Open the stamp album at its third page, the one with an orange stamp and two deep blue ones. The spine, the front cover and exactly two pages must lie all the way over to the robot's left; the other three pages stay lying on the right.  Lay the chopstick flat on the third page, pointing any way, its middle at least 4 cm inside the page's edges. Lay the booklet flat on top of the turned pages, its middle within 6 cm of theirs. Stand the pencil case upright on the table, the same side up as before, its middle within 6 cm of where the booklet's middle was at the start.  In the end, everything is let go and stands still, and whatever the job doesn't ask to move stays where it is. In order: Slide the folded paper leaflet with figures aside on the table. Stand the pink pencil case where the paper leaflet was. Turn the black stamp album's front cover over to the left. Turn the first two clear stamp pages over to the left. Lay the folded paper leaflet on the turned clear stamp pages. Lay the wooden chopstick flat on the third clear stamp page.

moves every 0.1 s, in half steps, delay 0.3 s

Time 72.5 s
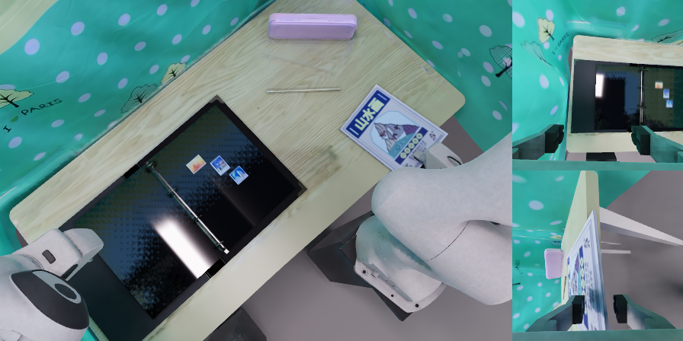C578 R596768315447551568531586460030e618625305 L419707247506600506572492568075e501600182

hold
R500502500500500500495
R499502501500500500495
R500484503503500503493
R499464504506500506493
R496440507513500510493
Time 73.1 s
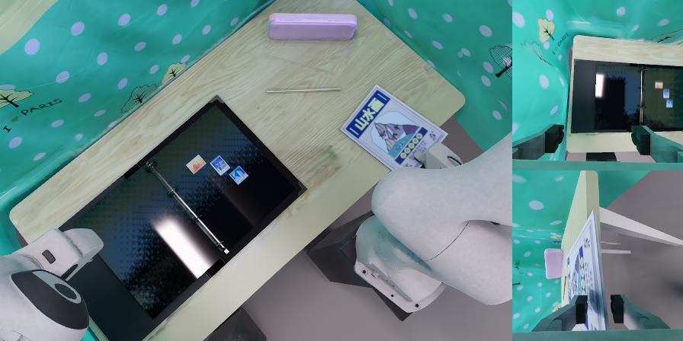C578 R596768315447551568531586460021e618625305 L419707247506600506572492568075e501600182

R492422506514498514495
R486406512519496518495
R480398517520492519495
R464396532516480518495
R447398543510470515495
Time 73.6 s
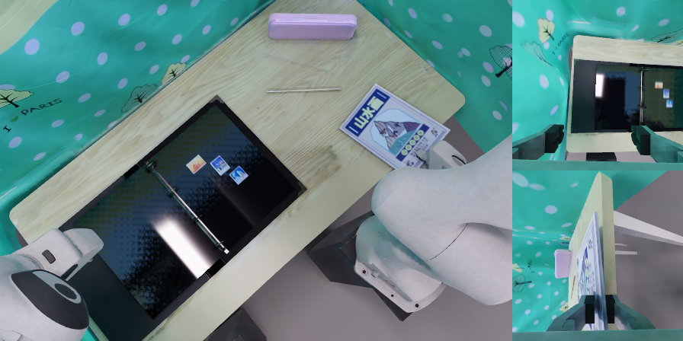C578 R595761316445544571528590466008e616621301 L419707247506600506572492568075e501600182

R423406556506456511500
R402414567502446507500
R382430567499440504500
R374448564496436501506
R371464553493436499500
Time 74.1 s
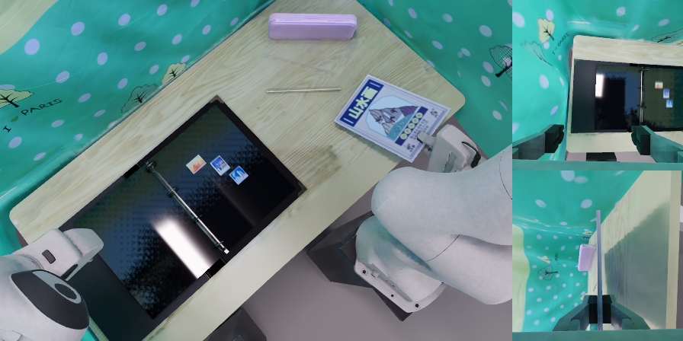C578 R590746322436531570522595478003e607611292 L419707247506600506572492568075e501600182

R373474545491438497500
R376480539493442496500
R378484535494442494500
R373488525494444494500
R370488519493444493500
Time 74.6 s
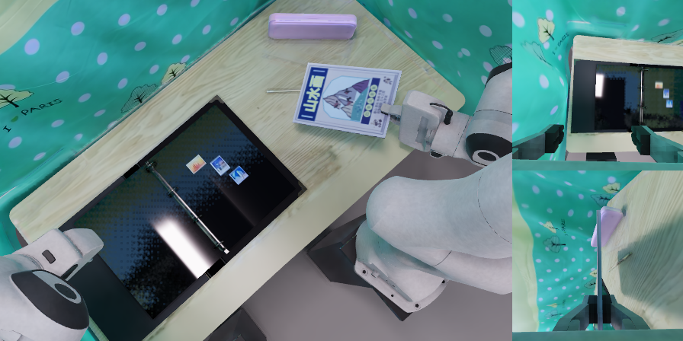C578 R567734334414527543525596490003e590604289 L419707247506600506572492568075e501600182

R367490511494444492500
R367490505494444492500
R368490495497446492500
R368490487497448492500
R372494471497450492500
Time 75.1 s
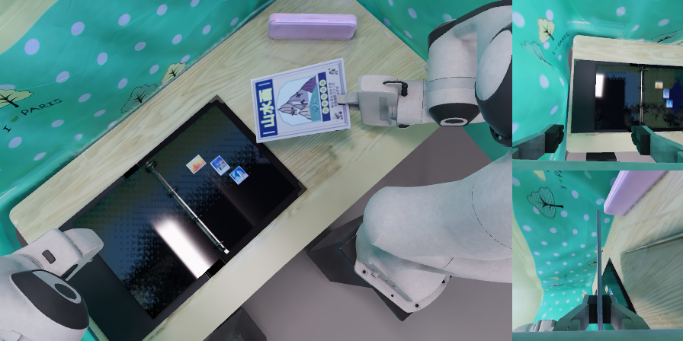C578 R541730337404528507528596500003e580603292 L419707247506600506572492568075e501600182

R373496461497452492500
R376498447497454492500
R374500437497456492500
R374502426497458492500
R374502417500460492500
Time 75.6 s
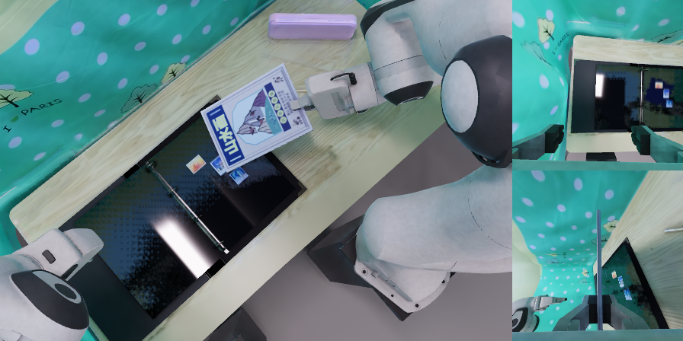C578 R519727332407530480528596508003e572603292 L419707247506600506572492568075e501600182

R374502412500462492500
R374502409500464492500
R375504410500466492500
R377506412500468492500
R378510416500472492500
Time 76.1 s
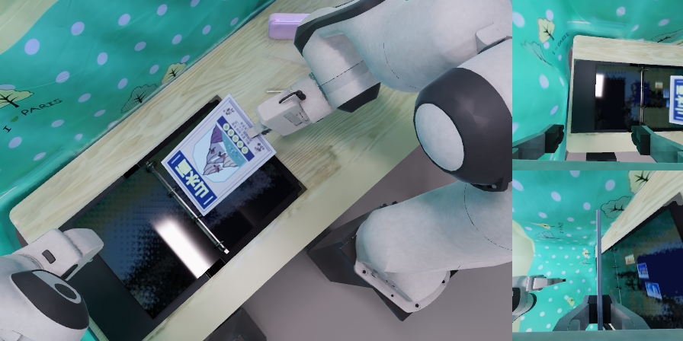C578 R495726315417532454527595517003e563603290 L419707247506600506572492568075e501600182

R381516419498476493500
R385524420498482493500
R387532421498486493500
R393538424498490493500
R394542425500492492500
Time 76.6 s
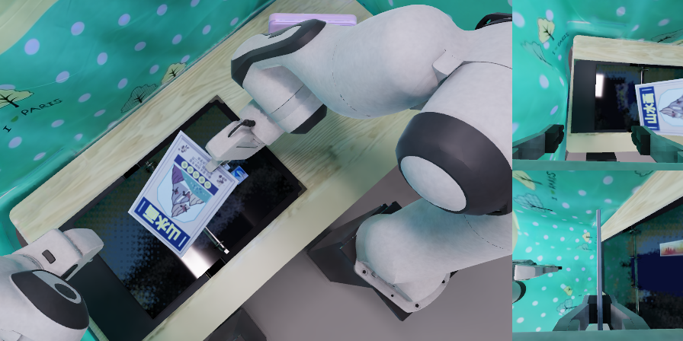C578 R475725298429536440526593525003e556603287 L419707247506600506572492568075e501600182

R398544427500496492500
R398544427500498492500
R404544430500498492500
R407544432500498494500
R420546445500500494500
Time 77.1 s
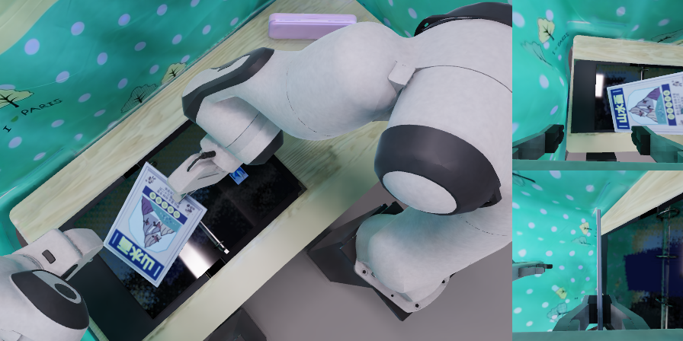C578 R461729285433541438528591530003e549606289 L419707247506600506572492568075e501600182

R431548456
R450550471
R463552484
R470546491
R474542495
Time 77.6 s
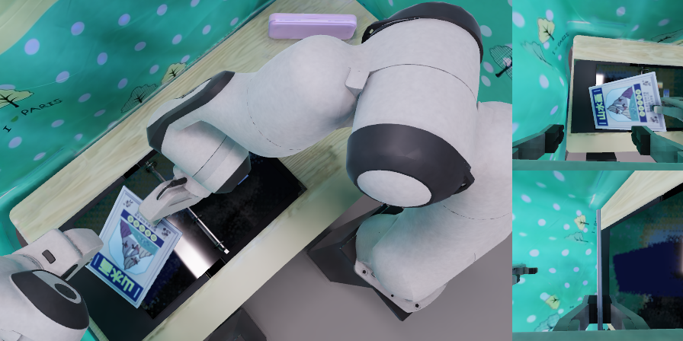C578 R448734274435545438532589531003e540611292 L419707247506600506572492568075e501600182

R476532493
R476524493
R477520492
R477516492
R479516493
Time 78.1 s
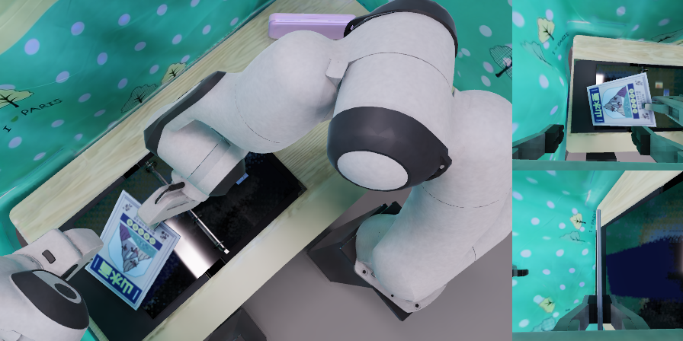C578 R447739272435544438532590530003e536615296 L419707247506600506572492568075e501600182

R479516493
R480516492
R486514495
R491510497
R497504503
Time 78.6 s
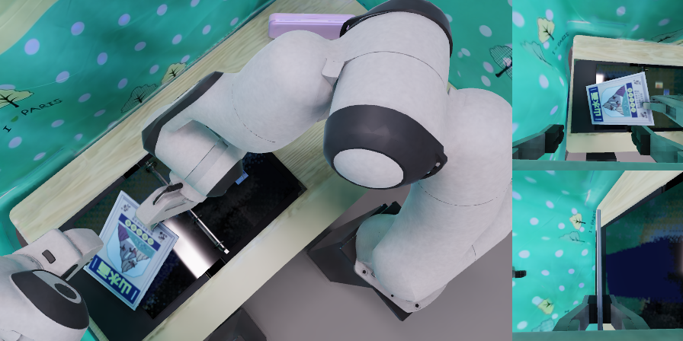C578 R445740272435544438532590531003e535616297 L419707247506600506572492568075e501600182

R500498503
R503494503
R503492500
R503492500
R503492500
